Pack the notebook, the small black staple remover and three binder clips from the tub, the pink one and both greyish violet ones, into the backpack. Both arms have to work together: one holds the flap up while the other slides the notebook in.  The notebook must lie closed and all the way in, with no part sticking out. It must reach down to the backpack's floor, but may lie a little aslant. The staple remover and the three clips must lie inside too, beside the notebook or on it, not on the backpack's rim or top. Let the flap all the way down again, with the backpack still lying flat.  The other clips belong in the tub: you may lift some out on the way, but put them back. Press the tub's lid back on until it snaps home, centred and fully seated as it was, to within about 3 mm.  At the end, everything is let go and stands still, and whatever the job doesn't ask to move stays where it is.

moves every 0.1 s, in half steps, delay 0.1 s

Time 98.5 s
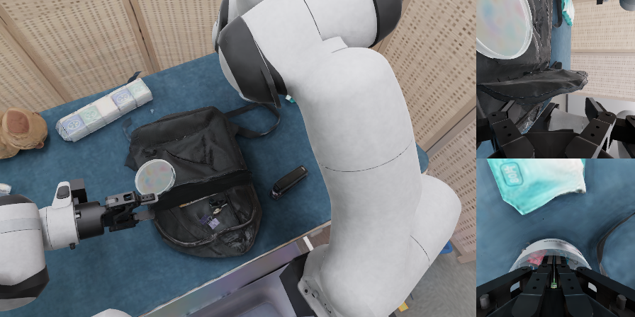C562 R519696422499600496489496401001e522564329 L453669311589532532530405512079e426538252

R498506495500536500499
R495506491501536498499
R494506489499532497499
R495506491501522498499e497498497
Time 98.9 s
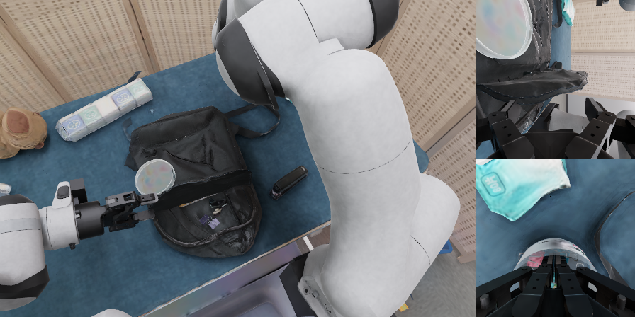C562 R518696421498600497465497407001e521564328 L453669311589532532530405512079e426538252

R499506493500514500499e502498501
R501506494500506500499
R501506494
R501506494
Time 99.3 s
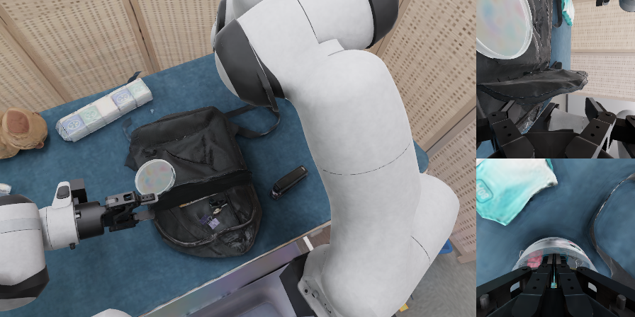C562 R518696421498600498459497409001e521564327 L453669311589532532530405512079e426538252

R501506494
R501506494
R501506494
R501506494
R501506494
R498506490498520499499
R497506488498540499499
R494506484498546499499
R492506483498546499499
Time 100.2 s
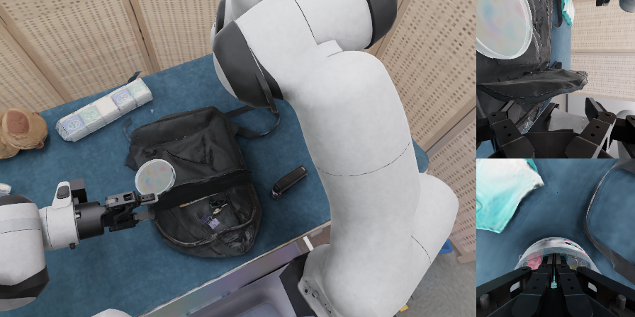C562 R518696420497600498439497421001e520564327 L453669311589532532530405512079e426538252

R491506485498546499499
R491506485498546499499
R494506489498526499499
R498506490
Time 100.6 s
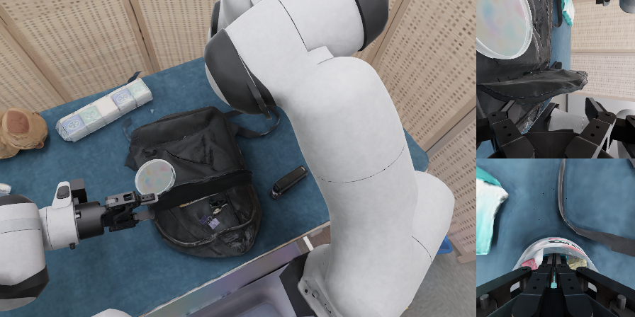C562 R516696419497600499419496442001e518564325 L453669311589532532530405512079e426538252

R500494496500494500499
R498480499500492500499
R495472502501474498514
R494472504501456498500
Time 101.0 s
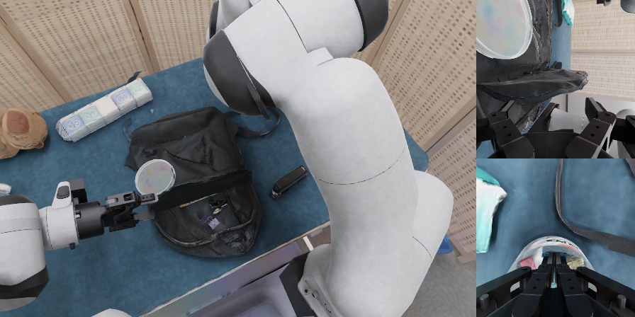C562 R515693419497600499425497434004e518563324 L453669311589532532530405512079e426538252

R494480504501450498500
R496484505500452500494
R492480507500452500493
R490478507500450500500
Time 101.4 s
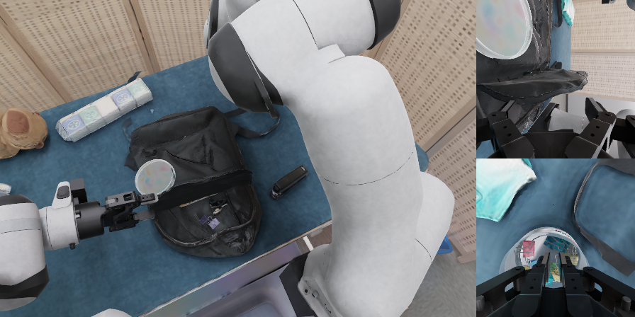C562 R514690420498600499455498411007e520561323 L453669311589532532530405512079e426538252

R491480505501450498500
R493482506501452498500
R493482506501452498500e523488502
R492480507500452500500e525488503
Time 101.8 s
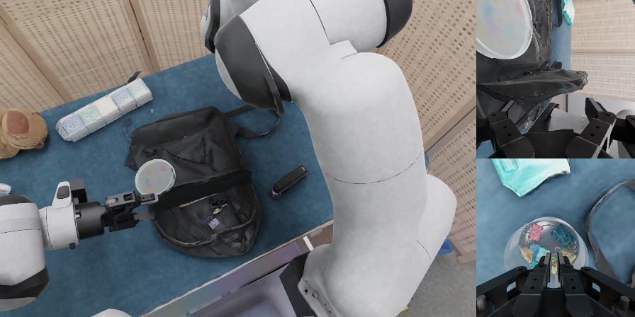C562 R512687422500600499490499400009e522559323 L453669311589532532530405512079e426538252

R496482505500458500506
R496484505500464500506
R495490502500474500500
R496492500500482500500
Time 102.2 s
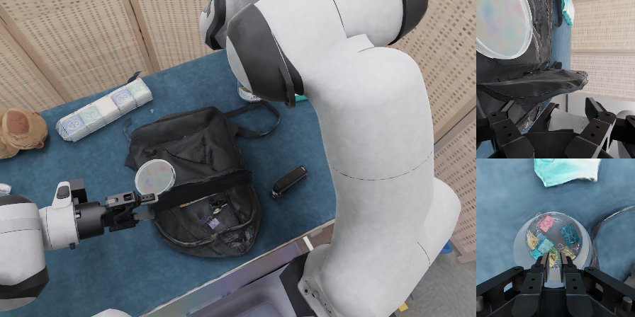C562 R510684423500600500517500401014e525558324 L453669311589532532530405512079e426538252

R502494501500492500500
R503496499
hold
hold
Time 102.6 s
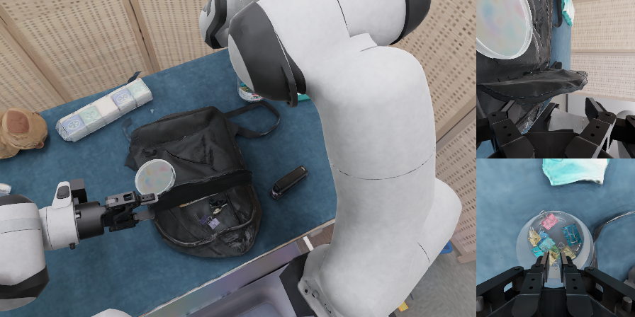C562 R510683423500600500521500402014e526557324 L453669311589532532530405512079e426538252

hold
hold
hold
hold
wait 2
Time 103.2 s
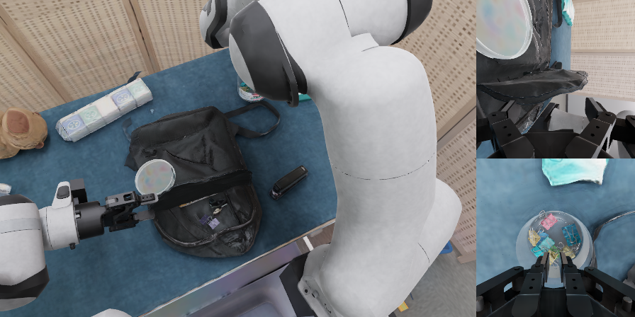C562 R510683423500600500520500402014e525558324 L453669311589532532530405512079e426538252

R517518510508488493494
R536534518515476487494
R544548524520472485490
R542546524518472484493
R523528517511484490500
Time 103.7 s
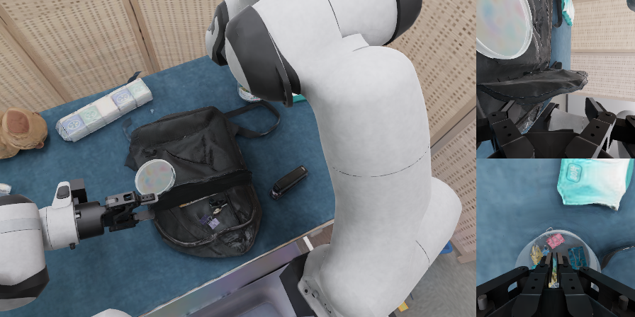C562 R518691427508599512539508408002e524560326 L453669311589532532530405512079e426538252

R510518507
R500512504
R499514506
R502518505
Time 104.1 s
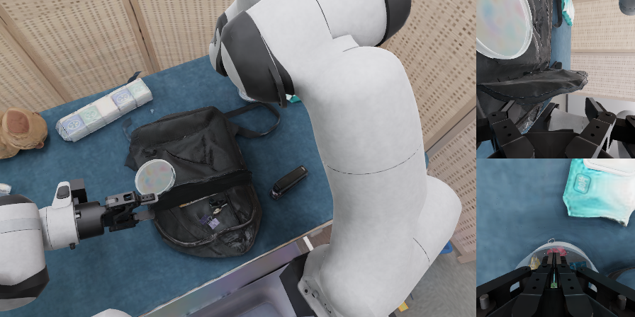C562 R519694427510599513541508409002e523562327 L453669311589532532530405512079e426538252

R499516506
R500514504
R500514504
R502510505
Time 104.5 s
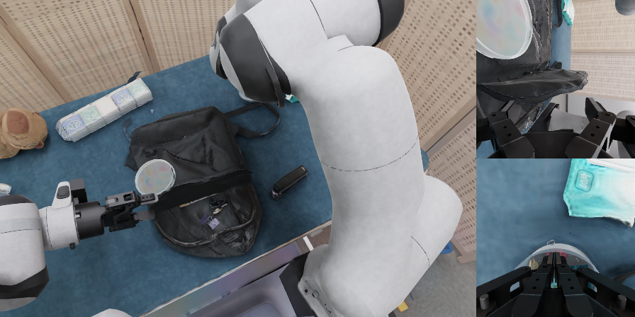C562 R520697427510599513541508409002e523563328 L453669311589532532530405512079e426538252

R500506504
R496504498490490507498
R493504490479480512498
R493504486473478516498
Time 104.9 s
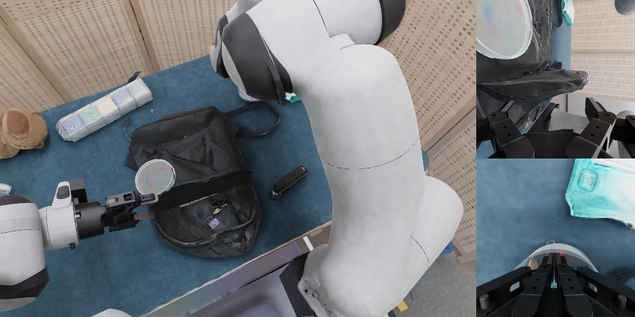C562 R519696427506600508547504412002e525563330 L453669311589532532530405512079e426538252

R491504485475478517498
R491506491487488509498
R493506497494498504498
R494508499500482500498
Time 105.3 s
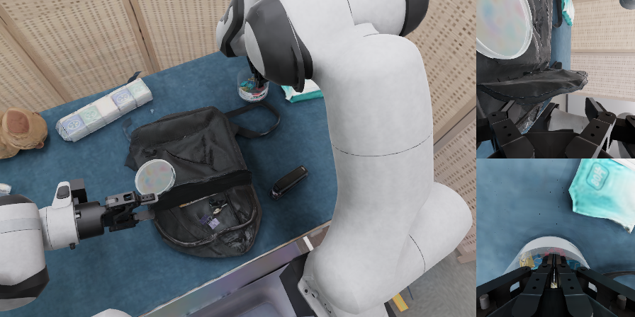C562 R518696425498600497555498416002e531563333 L453669311589532532530405512079e426538252

R495506498498464499498
R496506498498458499498
R497506497497458501498
R497506497497460501498
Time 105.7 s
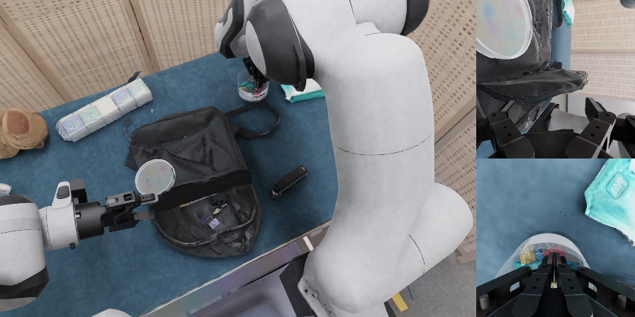C562 R518696425500600496577497436002e532563333 L453669311589532532530405512079e426538252

R497506497497460501498
R495506496498458499498
R495508496497458501498
R495508496497458501498
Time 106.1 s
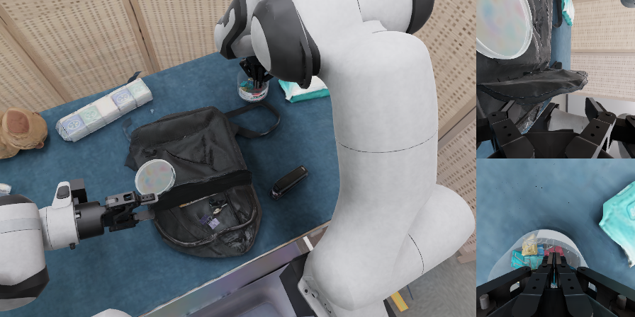C562 R517696424501600495593497463002e533563334 L453669311589532532530405512079e426538252

R495508496497460501498
R495508496498460499498
R494508495497458501498
R496508494497464501498
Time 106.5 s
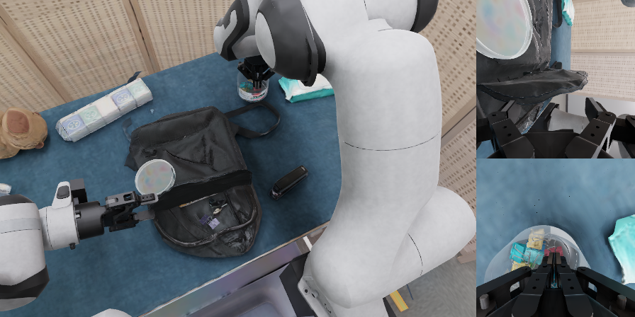C562 R517696424503600495600496493002e534563334 L453669311589532532530405512079e426538252

R496508494497470501498
R496508494498478499498
R496508494498486499498
R498508495497492501498e509502504
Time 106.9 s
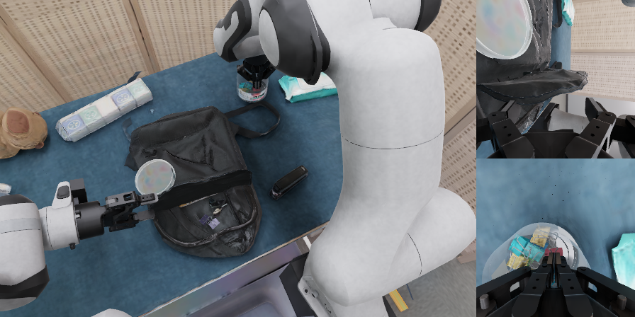C562 R517696424504600495599496510002e536563335 L453669311589532532530405512079e426538252

R498508495e509502504
R499508497
R499508497
R499508497
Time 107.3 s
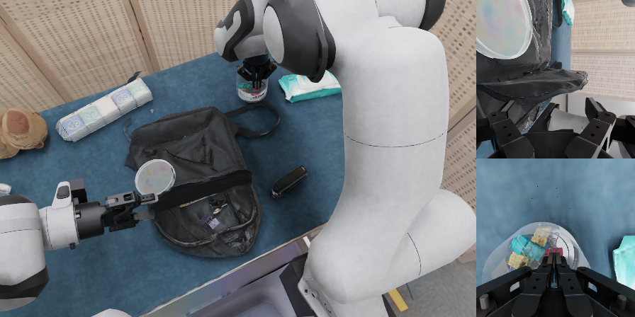C562 R516696424503600494599497511002e537562334 L453669311589532532530405512079e426538252

R499508497
R499506497
R499508497
R499494497
R500480500
R493460492504502502514
R489444486507506503506
R486450478507506503510
R485460480507504503500
